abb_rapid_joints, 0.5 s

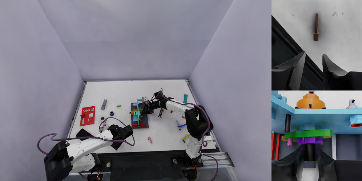R joints 22 111 70 -19 -54 -50, 343 -34 86, -3 87 -49, 100 1 -5, 20. L joints -58 77 47 -68 -17 -113, 117 160 74, 19 27 -95, 81 -59 0, 34. Camera -55 41 878, 62 -2 -79, -4 -100 0
T_ROB_R: MoveAbsJ [21.9,110.9,70.3,-19.2,-54.2,-50.5], vmax, fine, tool0;
T_ROB_R: g_MoveTo 19.8;
T_ROB_L: MoveAbsJ [-57.9,76.7,47.5,-68.3,-17.1,-112.5], vmax, fine, tool0;
T_ROB_L: g_MoveTo 33.8;

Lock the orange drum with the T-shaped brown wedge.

T_ROB_R: MoveAbsJ [21.9,110.9,70.2,-19.1,-54.3,-50.5], vmax, fine, tool0;
T_ROB_R: g_MoveTo 7.1;
T_ROB_L: MoveAbsJ [-56.4,78.0,43.4,-61.2,-17.0,-110.8], vmax, fine, tool0;
T_ROB_L: g_MoveTo 34.0;
